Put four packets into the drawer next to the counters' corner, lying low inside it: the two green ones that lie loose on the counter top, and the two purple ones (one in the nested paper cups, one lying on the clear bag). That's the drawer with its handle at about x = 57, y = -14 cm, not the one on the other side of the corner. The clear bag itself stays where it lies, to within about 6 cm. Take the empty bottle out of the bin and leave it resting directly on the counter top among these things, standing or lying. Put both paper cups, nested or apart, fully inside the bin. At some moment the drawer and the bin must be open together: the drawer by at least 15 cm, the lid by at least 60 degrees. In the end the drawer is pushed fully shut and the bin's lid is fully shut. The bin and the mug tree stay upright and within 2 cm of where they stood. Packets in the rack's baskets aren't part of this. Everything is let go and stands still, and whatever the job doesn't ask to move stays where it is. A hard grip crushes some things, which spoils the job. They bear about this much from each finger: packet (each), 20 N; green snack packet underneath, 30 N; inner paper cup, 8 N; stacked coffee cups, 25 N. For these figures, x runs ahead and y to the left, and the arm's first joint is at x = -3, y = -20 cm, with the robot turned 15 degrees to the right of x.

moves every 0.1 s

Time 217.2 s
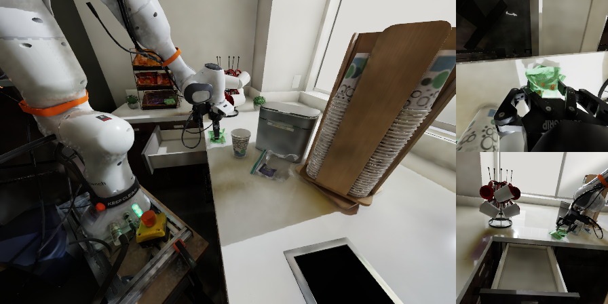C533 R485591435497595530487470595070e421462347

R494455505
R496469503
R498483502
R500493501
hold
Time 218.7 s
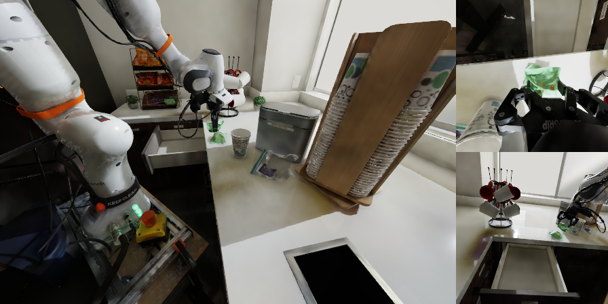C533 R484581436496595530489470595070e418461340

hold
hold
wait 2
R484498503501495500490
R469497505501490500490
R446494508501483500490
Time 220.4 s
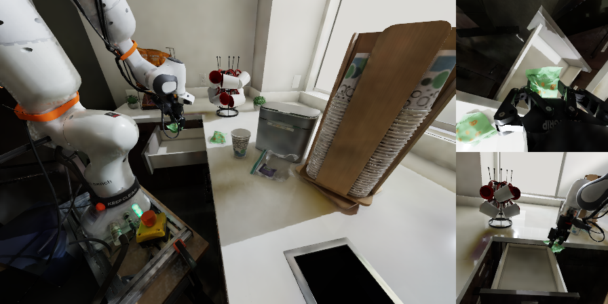C533 R423591450476595519431470566070e413461345

R451563529502487499490
R453567523502493499490
R454569518502497498490
R462566514502498498490
R469563511502499497490
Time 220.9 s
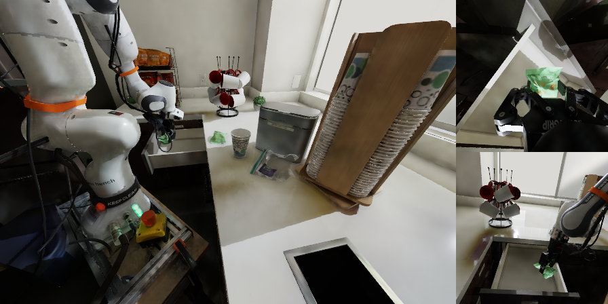C533 R403614455473595517426468560070e409467369

R483558509502500497490
R493553508503500497490
R502548506503500497490
R508544505502500497490
R512538504502500497490
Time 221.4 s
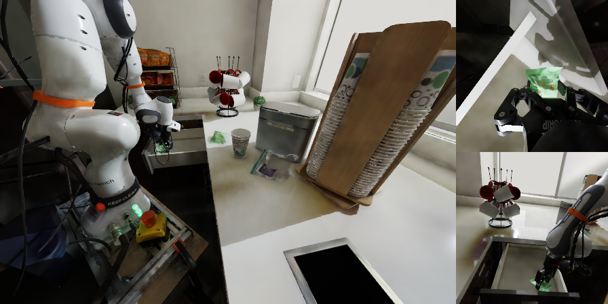C533 R396632457473595517426468559070e407476386

R512534504502500496490
R512523503502500496490
R511514501502500496490
R511506500502500496520
R511502499502500496520
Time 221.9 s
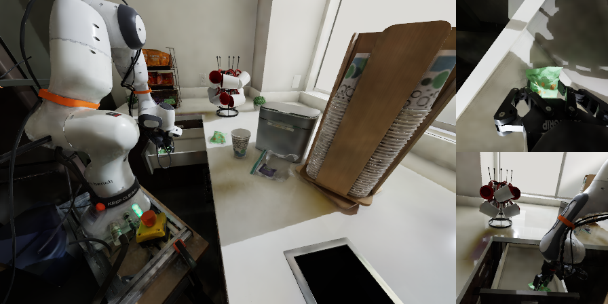C533 R396639458472594517426467559074e409481393

R511500498502500495519
R511501497502500495511
R509501496501500496500
R506501495
R504501495
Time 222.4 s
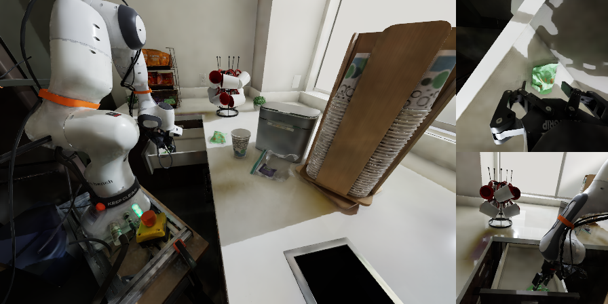C533 R399639458475595519425469559089e409481393

R502501496
R501500498
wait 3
R504483497
R508468494
R518446491
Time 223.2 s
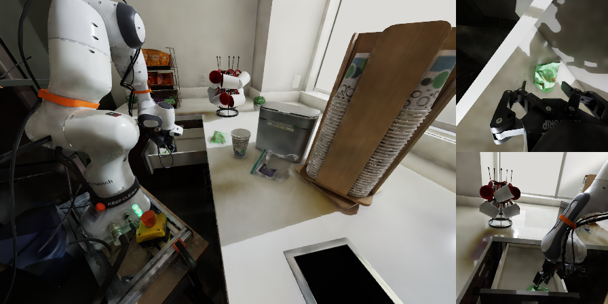C533 R402637458477595519424470558089e409479390

R523429489499499500500
R528417486498498501500
R532411484498497501500
R535411481497497501500
R537414480497497500500
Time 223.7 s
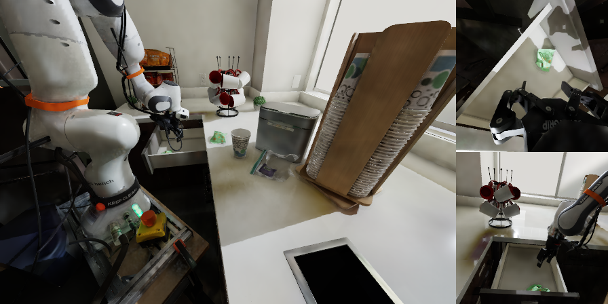C533 R416609458479596519420472554089e412466368

R544422478496496499500
R551429478495495497500
R563443476493489493500
R572454478492484490500
R579468479490481487500
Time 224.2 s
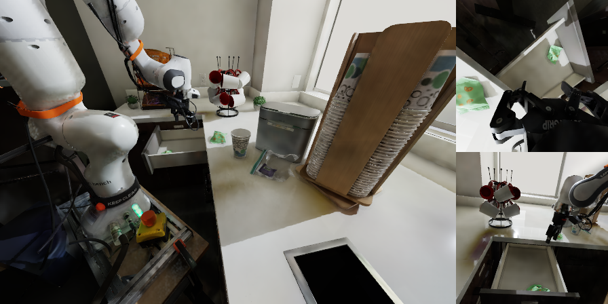C533 R438586453485598513412481543089e415461349

R583480480490478486500
R586491481490481488500
R588498482491483490500
R590507483492488493500
R590514484493491495500
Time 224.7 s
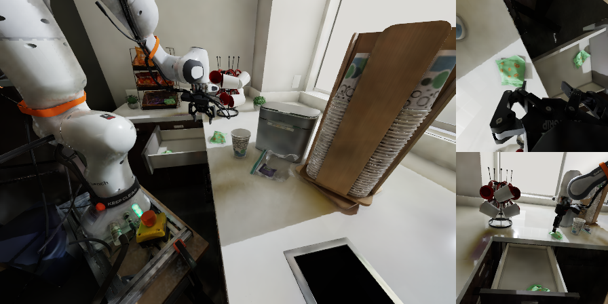C533 R469583447497600506403496524089e419462351

R578516486493494496500
R566515489494496497500
R542510495495497498500
R523505499496498499500
R511501501497499499500
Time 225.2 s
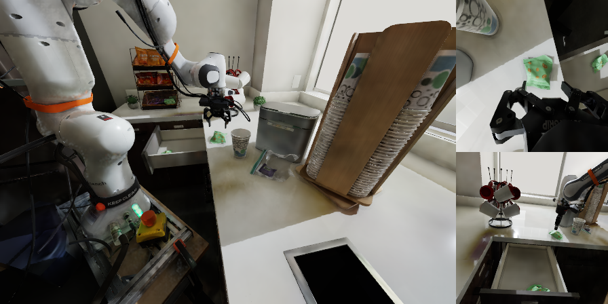C533 R487587443499600502402499520089e424464358

R506499501
R505498500
R504499500
R504499499
R503500498
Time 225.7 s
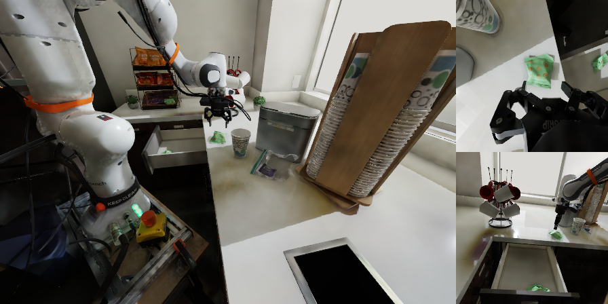C533 R488587444500600502402499520089e424465359

R502500498
R502500498
hold
hold
hold
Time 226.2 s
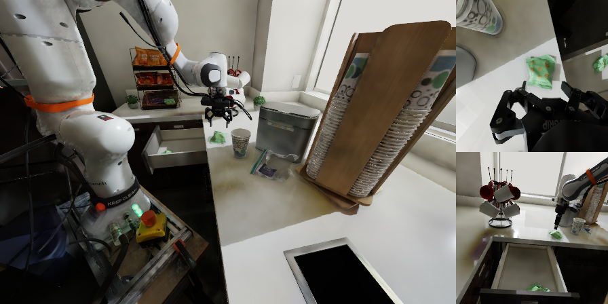C533 R489587443500600500402500520089e424465360

hold
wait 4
R500512499
R501525499
R501534499
R501539501
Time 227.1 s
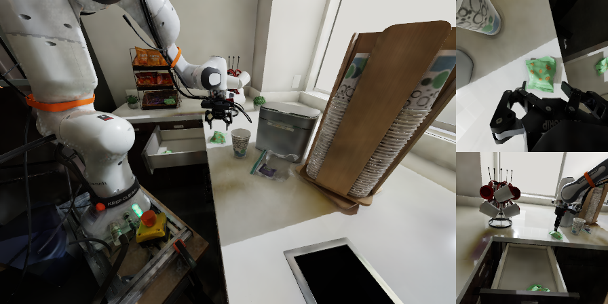C533 R489592442500600498402500520089e425466363

R501539502
R500537503
R500525504503500501500
R499515504503500501500
R499507505504499501500
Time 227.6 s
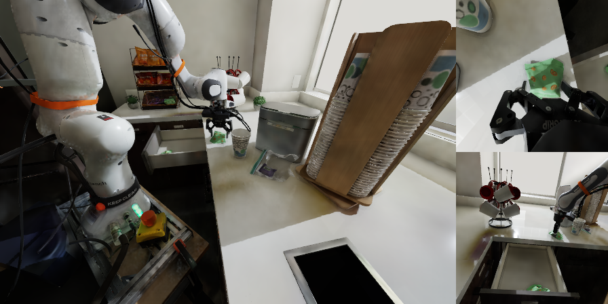C533 R489602442500600496402501521089e427469369

R499502506504499500500
R499501506504499500500
R499501505504499500500
R498502504503499501500
R498502501
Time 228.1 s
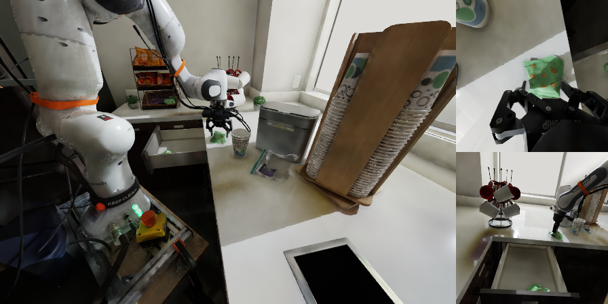C533 R489602443500600499402500521089e427469369

R499502499
R500502498
hold
hold
hold
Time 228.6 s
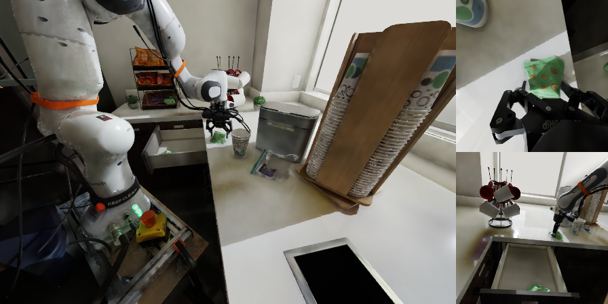C533 R489603443500600500402500520089e427469369

hold
R500499500500500500471
R500499500500500500471
R500499500500500500474
R500500499500500500483
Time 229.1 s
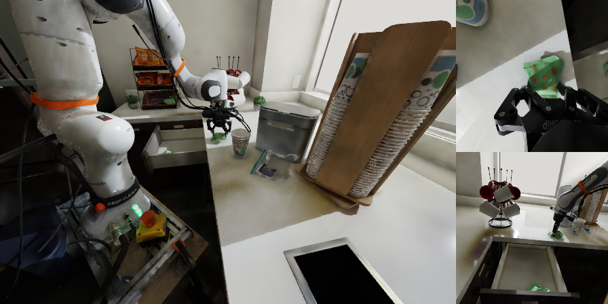C533 R489602444500600501402500520069e427468368

R499503498499500500492
R498504497499500500492
R498493498499500500492
R498483498
R495468499
R492457500498500501495
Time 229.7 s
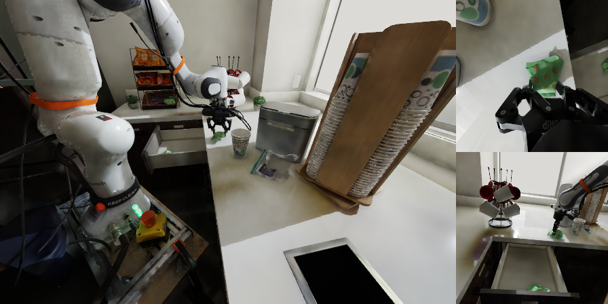C533 R489598445500600502402500520061e426467366

R490453500
R490454500
R493467498497501499500
R495480496497502499500
R497490495496502499500
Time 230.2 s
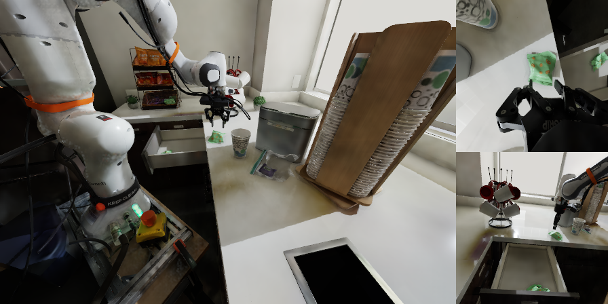C533 R487586446499600503402498519060e424465360

R500500500500500500500
R500500500
hold
hold
R499507497499501500529
R498514495498503500529
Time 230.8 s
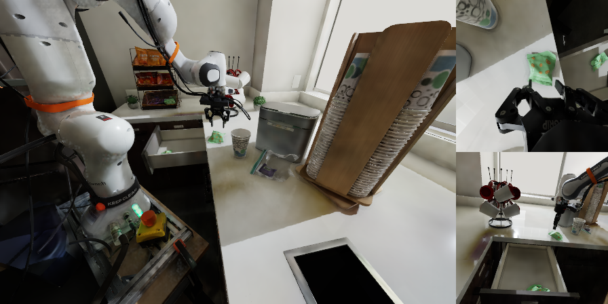C533 R487586446499600503402498519068e424465360

R498520493497504499526
R499525493496505499517
R500529495497505499508
R501532497498504499500
R501534499498503499500
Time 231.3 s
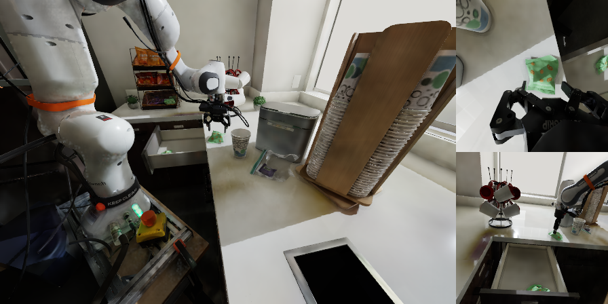C533 R486596443499600501402499521089e425466363

R501534500499503499500
R501524501
R500514502
R500505502
R500500502
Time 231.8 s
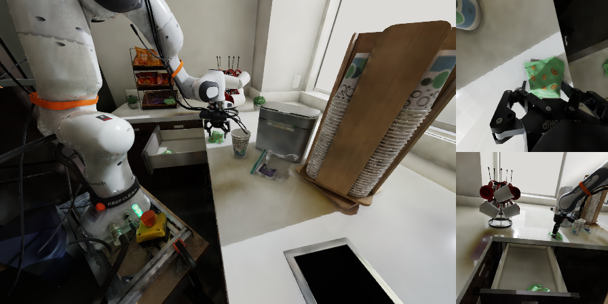C533 R486603443500600500403500522089e427468368

R500499502
R500499502
R500499502
hold
hold
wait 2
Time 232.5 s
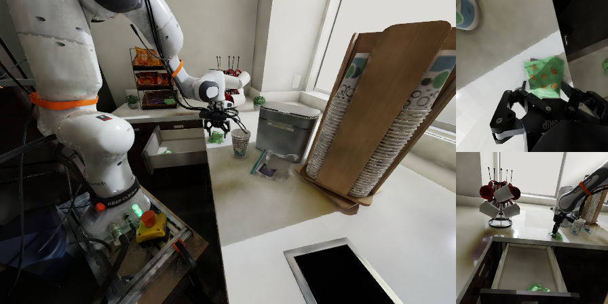C533 R486603444500600501403500523089e427468368

hold
hold
hold
hold
R500501499499500500471
R500501499499500500472
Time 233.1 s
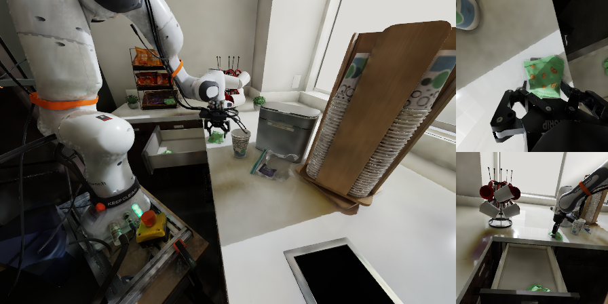C533 R486603444500600501403500524082e427468368

R500501499499500500474
R500501499499500500483
R498504496498500500489
R498503496498500500489
R498492497498499500489
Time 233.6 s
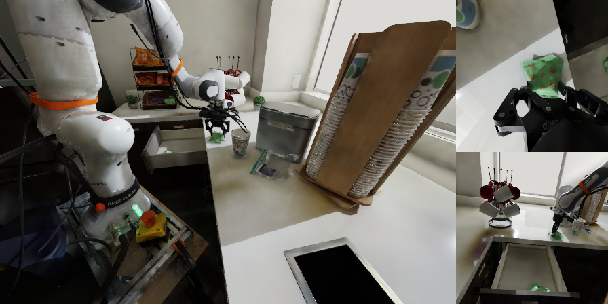C533 R486602445500600501403500524071e426468368

R497482497
R495467499
R495453502
R494447503
R493448503
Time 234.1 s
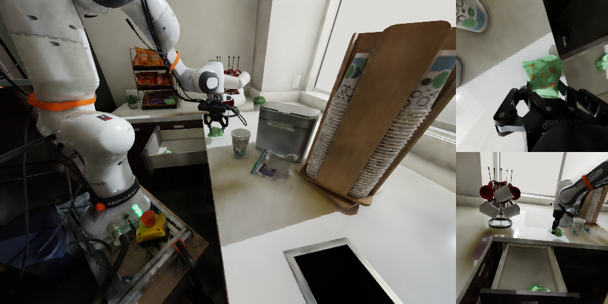C533 R485593446500600499403500523071e425466364

R495462500
R496476498
R498487497
R499493497
R499494498
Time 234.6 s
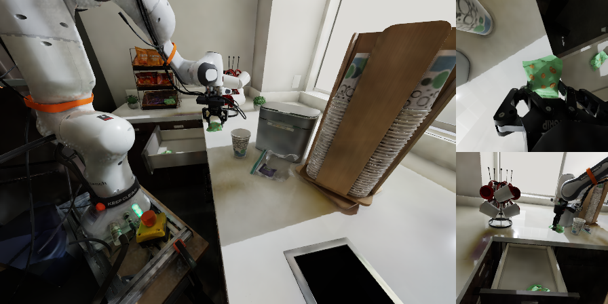C533 R484587446500600499403500524071e423465360

R500494498
R499494498
R499494498
R499495499
R499497499
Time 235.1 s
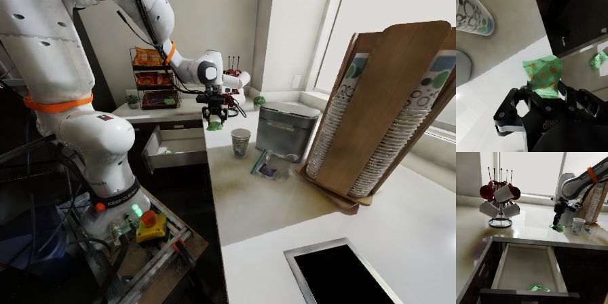C533 R484585446500600499403501523071e423464359

hold
hold
R499502499
hold
hold
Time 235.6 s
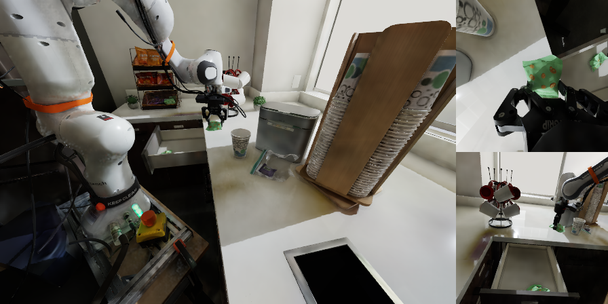C533 R483585445500600499403500523071e423464358

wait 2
R485499506501507500490
R469497512501513500490
R446495520501520500490
R430493525501525500490
R421493527501529500490
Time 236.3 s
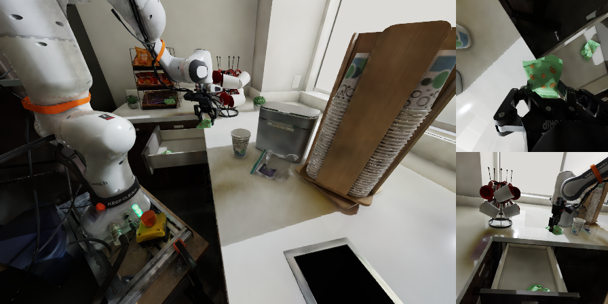C533 R468584452500600500410500543071e420463357

R419493527500531500490
R422499529500533500490
R426504532500533500490
R432514538500534500490
R437523545499535500490
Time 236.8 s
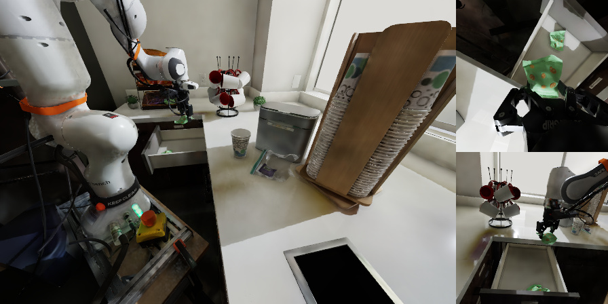C533 R436583462500600500436500577071e414463359

R442535552500535500490
R446544558500535500490
R448556555499528500490
R450564551499521500490
R452573542499513500490
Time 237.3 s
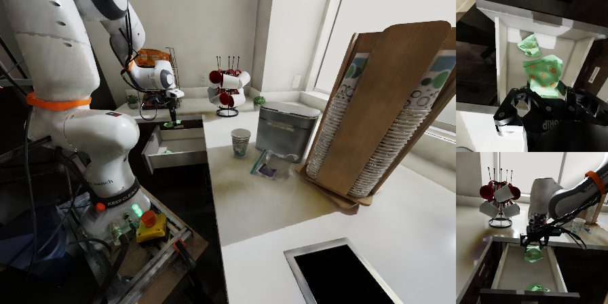C533 R413597477500600500467500595071e411469375

R453578534500507500490
R457579526500504500490
R460578521
R472570517
R482564515
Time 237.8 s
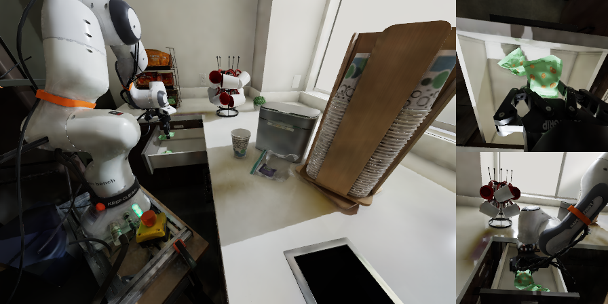C533 R397623481500600499472501596071e406481392

R492557514
R498552512
R500546511501500500494
R501542510
R502531510
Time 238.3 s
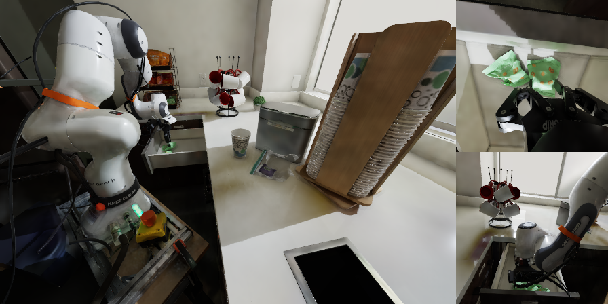C533 R395637482500600500472500596061e405489400

R500500500
R500500500
R500501498
R501505496
R501505496
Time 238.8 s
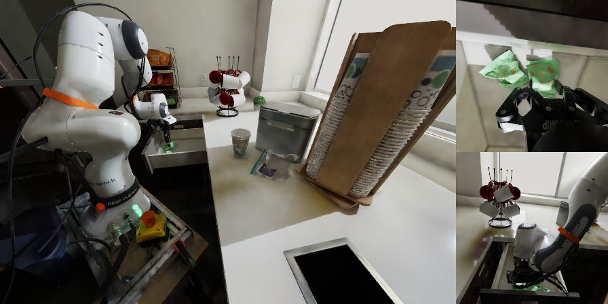C533 R395637483500600500471499596061e405490401

R502505496
R502505497
R502505497
R502504498
R502503499
R502503501
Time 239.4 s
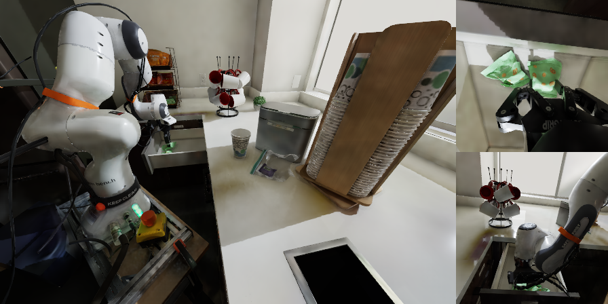C533 R395638482500600500472500596061e405490401

R501502501
R501502501
R500502501
R500502501
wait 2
R500485501
R500469501
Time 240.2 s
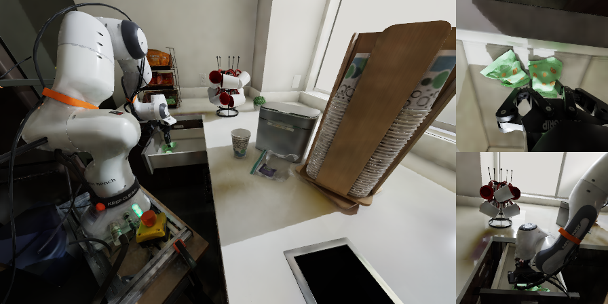C533 R395637482500600501472499596061e405489400

R509447500499502501500
R518430496498504501500
R532419490498507501500
R542416485498509501500
R548418480497510501500
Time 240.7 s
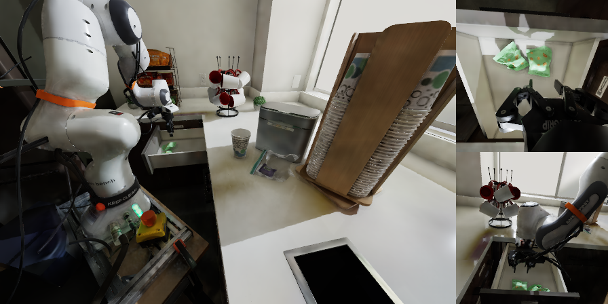C533 R404615485501600502479498598061e408479390

R550421476497511502500
R551428471497511502500
R552433466498511502500
R555443457498512502500
R556451450498513502500
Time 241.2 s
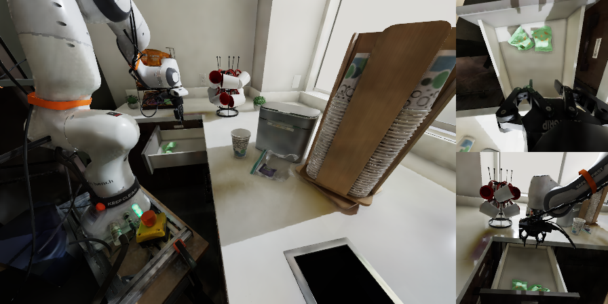C533 R427591478502600501495499600061e413469373

R557460443498514503500
R557466438498514503500
R557471436498514503500
R556472435499513502500
R556473436499513502500
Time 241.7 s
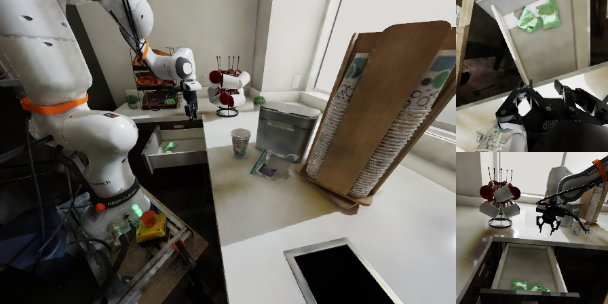C533 R452581460501600500516500599061e417463358

R556472436499512501500
R557472436499511501500
R557472436499511500500
R557472437499511500500
R557473438499511501500
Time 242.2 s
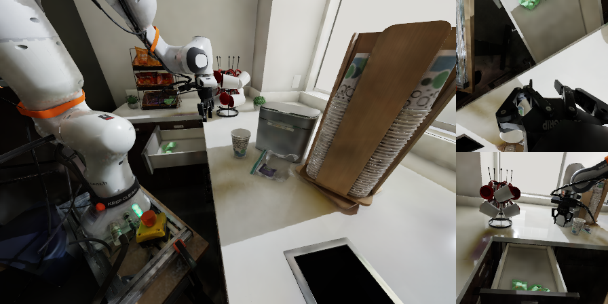C533 R476573439501600501536499593061e418461345

R557473438499511501500
R557474438498511501500
R557476437498510501500
R557477438498510500500
R556480436498510500500
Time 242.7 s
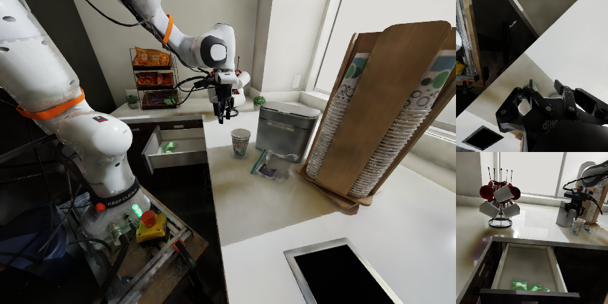C533 R500567418501600501552499585061e418461337

R555483435498509501500
R552486433498509501500
R551489431498508501500
R551496431498508501500
R551503431497508501500
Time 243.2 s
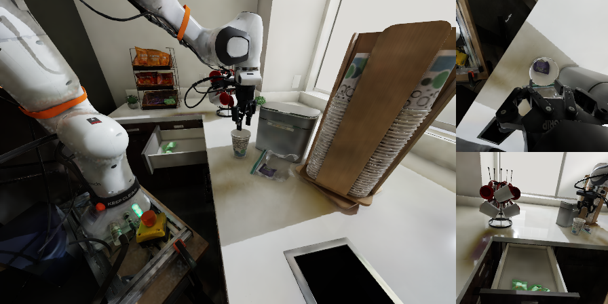C533 R520565393501600502565498576061e420461335

R550517435497506501500
R549529440497503501500
R547543448
R545553453
R538550463
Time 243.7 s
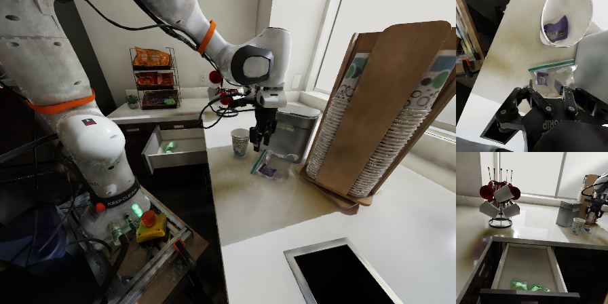C533 R535578370501600500570499571061e428463341

R533544470499497501500
R524526483499497501500
R517511492500497501500
R511501499
R508496501501497500500
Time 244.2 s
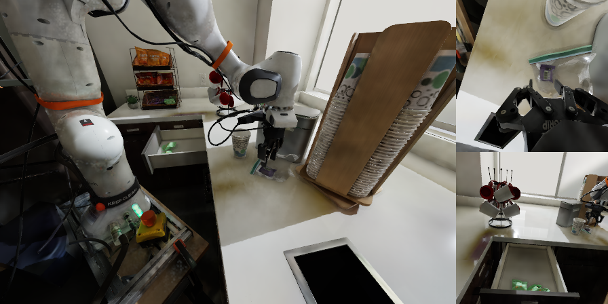C533 R541588364500600498570502571061e436466349

R506495501
R505496500
R503497500
hold
hold
